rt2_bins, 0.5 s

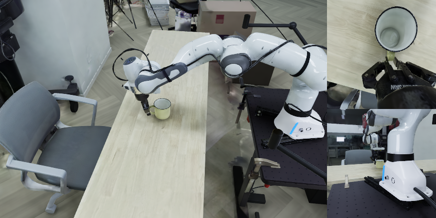R 717 -97 37, -22 -4 -97, -28 96 2, 27. Camera 514 967 1008, 8 -75 -66, -99 -11 0

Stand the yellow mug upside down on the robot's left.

0 116 148 128 116 156 193 178
